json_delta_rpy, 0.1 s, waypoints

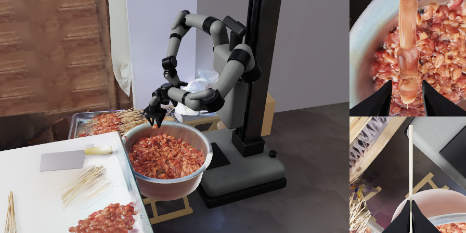R 227 -171 458, -1 0 -100, -66 75 1, 2. L 382 -35 455, -1 0 -100, -65 76 1, 37. Camera 825 1505 1601, -28 -78 -56, -94 33 0

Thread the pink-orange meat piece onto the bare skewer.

{"right": {"position": {"x": -0.2, "y": -0.1, "z": -0.1}, "rotation": {"roll": 0.1, "pitch": -0.3, "yaw": 0.1}, "grip": 0.00}, "left": {"position": {"x": -3.7, "y": 2.1, "z": 32.9}, "rotation": {"roll": 0.1, "pitch": 0.0, "yaw": 0.3}, "grip": 0.42}}
